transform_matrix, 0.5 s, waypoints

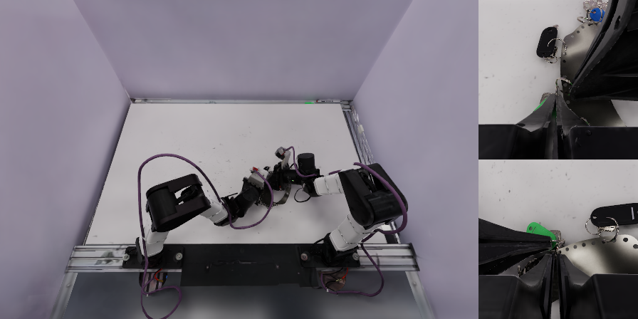R 278 -105 28, 33 82 -46, 67 -55 -50, 2. L 273 -74 24, 81 -49 -33, -51 -86 2, 3. Camera -110 11 854, 52 -1 -86, -1 -100 0
right matrix: 0.665 0.671 0.328 0.278 0.146 -0.548 0.824 -0.105 0.732 -0.500 -0.462 0.028; gripper: 0.002
left matrix: 0.298 -0.511 0.806 0.273 -0.150 -0.859 -0.489 -0.074 0.943 0.025 -0.333 0.024; gripper: 0.003

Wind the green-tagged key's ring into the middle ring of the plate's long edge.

right matrix: 0.692 0.644 0.327 0.273 0.149 -0.570 0.808 -0.109 0.707 -0.510 -0.491 0.020; gripper: 0.000
left matrix: 0.299 -0.504 0.810 0.268 -0.154 -0.864 -0.480 -0.062 0.942 0.019 -0.336 0.031; gripper: 0.000
